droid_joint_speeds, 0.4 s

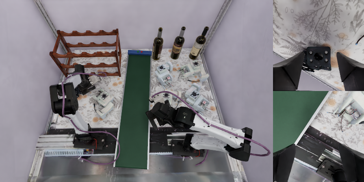R joints 68 59 58 -58 17 28, 114 -107 179, 46 33 -83, 58 -81 0, 87. L joints 13 103 63 -32 0 67, 351 422 34, 30 7 -95, -77 -57 -28, 68. Camera -166 -5 987, 48 4 -88, 7 -100 0

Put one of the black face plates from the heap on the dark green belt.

[0.00, 0.00, 0.00, 0.00, 0.00, 0.00, 0.00, 0.04, 0.06, 0.05, -0.02, -0.04, -0.01, 0.23]
